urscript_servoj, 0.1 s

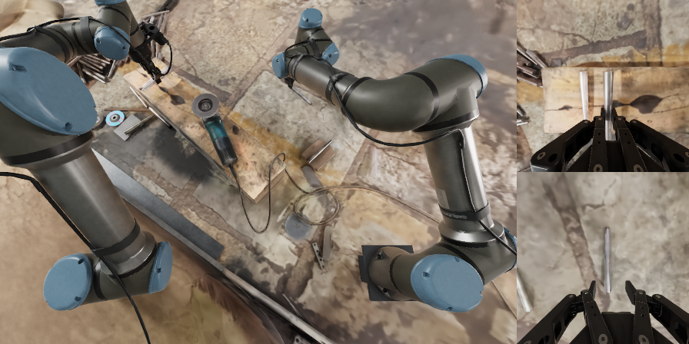R joints -64 -152 -55 -61 90 -196, 805 -174 54, 1 1 -100, -67 74 0, 60. L joints -81 -126 -81 -63 92 51, 712 409 180, 0 0 -100, -68 -74 0, 15. Camera 76 -5 873, 33 0 -94, 0 -100 0
servoj([-1.1118, -2.6526, -0.9520, -1.0720, 1.5679, -3.4150]) # right
rq_move(79) # right
servoj([-1.4121, -2.2067, -1.4111, -1.0989, 1.6003, 0.8958]) # left
rq_move(211) # left

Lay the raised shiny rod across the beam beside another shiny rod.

servoj([-1.1128, -2.6612, -0.9457, -1.0776, 1.5646, -3.4220]) # right
rq_move(254) # left
